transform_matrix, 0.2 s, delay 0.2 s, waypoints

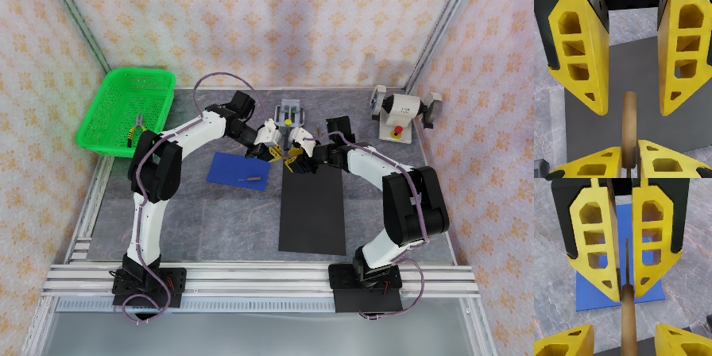R 330 -105 135, 27 79 -54, 94 -34 -2, 31. L 344 -68 133, -24 -81 -54, -95 31 -6, 6. Camera -187 -30 928, 49 0 -87, -2 -100 -1
right matrix: 0.197 0.941 0.275 0.330 0.507 -0.338 0.793 -0.105 0.839 -0.018 -0.544 0.135; gripper: 0.031
left matrix: -0.214 -0.948 -0.236 0.344 -0.495 0.314 -0.810 -0.068 0.842 -0.057 -0.537 0.133; gripper: 0.006

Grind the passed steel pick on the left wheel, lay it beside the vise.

right matrix: 0.212 0.939 0.270 0.332 0.511 -0.342 0.789 -0.103 0.833 -0.030 -0.552 0.127; gripper: 0.032
left matrix: -0.214 -0.949 -0.232 0.344 -0.495 0.310 -0.812 -0.068 0.842 -0.059 -0.536 0.133; gripper: 0.000
